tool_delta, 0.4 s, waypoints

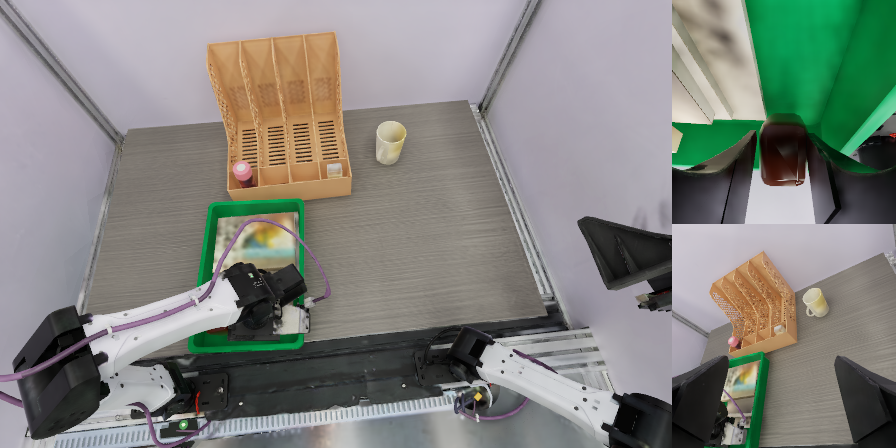R 306 347 168, -16 5 99, 85 52 11, 89. L -222 761 154, -20 98 2, 3 3 -100, 38. Camera 826, -2 89 46, 100 2 0

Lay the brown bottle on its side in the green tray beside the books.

R500500500500500500500 L516498534500514501495
